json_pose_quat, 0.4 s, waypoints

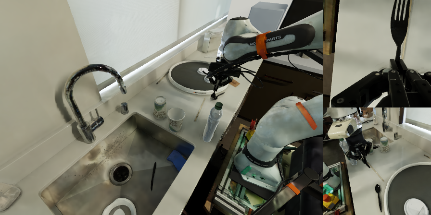R 297 -175 321, 3 0 -100, 98 20 3, 8. Camera 138 558 824, 42 -59 -68, -81 -58 0
{"arm": {"position": [0.297, -0.175, 0.321], "rotation": [0.010, 0.631, 0.776, 0.010], "gripper": 0.008}}

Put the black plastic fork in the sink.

{"arm": {"position": [0.372, -0.026, 0.350], "rotation": [-0.001, 0.611, 0.792, 0.002], "gripper": 0.000}}
